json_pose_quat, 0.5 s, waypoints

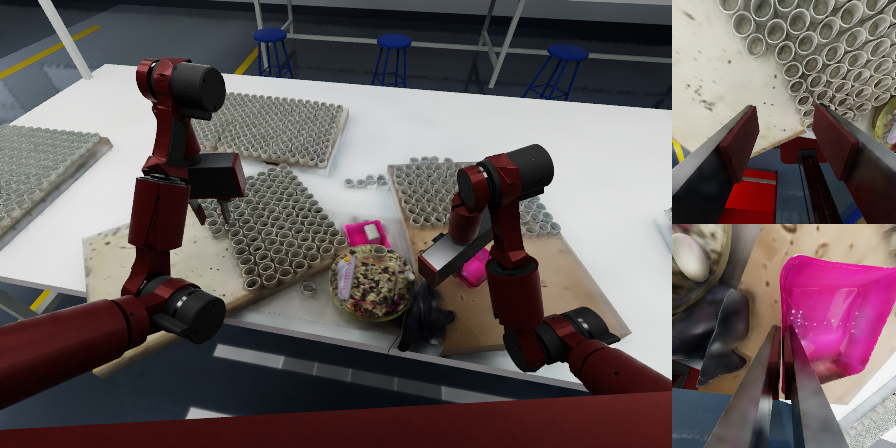R 458 -271 108, 16 -23 -96, 50 -82 28, 3. L 567 229 181, 1 0 -100, 0 -100 0, 45. Base. Head -3 48. Camera 94 -3 673, 67 -3 -74, -5 -100 0
{"right": {"position": [0.458, -0.271, 0.108], "rotation": [0.134, 0.952, 0.270, 0.047], "gripper": 0.003}, "left": {"position": [0.567, 0.229, 0.181], "rotation": [0.002, 1.000, 0.000, 0.003], "gripper": 0.045}, "base": [0.000, 0.000, 0.000], "head": [-0.052, 0.838]}

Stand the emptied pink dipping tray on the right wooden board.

{"right": {"position": [0.457, -0.379, 0.078], "rotation": [0.147, 0.970, 0.191, 0.025], "gripper": 0.000}, "left": {"rotation": [-0.005, 1.000, -0.002, 0.007], "gripper": 0.044}, "base": [0.000, 0.000, -0.002], "head": [-0.051, 0.836]}
